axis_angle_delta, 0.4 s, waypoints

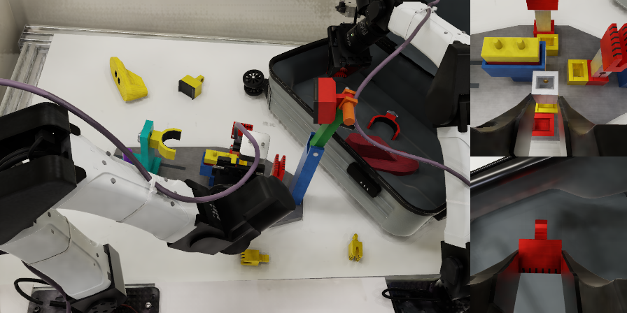R 558 -214 81, 49 12 -86, 16 -99 -5, 40. L 191 72 93, 91 -19 -36, -20 -98 3, 22. Camera -252 190 710, 63 -15 -76, -8 -99 13

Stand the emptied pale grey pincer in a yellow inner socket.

right position: -0.6 -0.8 -4.2; rotation: -0.85 0.36 -0.39 2.6; gripper: 0.0
left position: 0.0 0.3 -0.1; rotation: 0.24 -0.51 0.83 1.2; gripper: 0.0
